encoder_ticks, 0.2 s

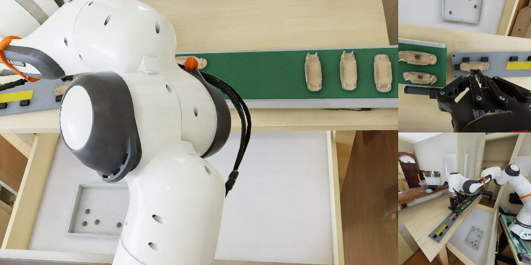R joints -39 50 69 -93 -52 110 50, 667 147 75, 5 0 -100, 17 98 0, 14. Camera -48 -193 848, 52 6 -85, -17 -97 -17
1602,2621,2838,987,1454,3301,2620,14

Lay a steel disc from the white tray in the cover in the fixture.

1643,2667,2814,1035,1450,3275,2591,3
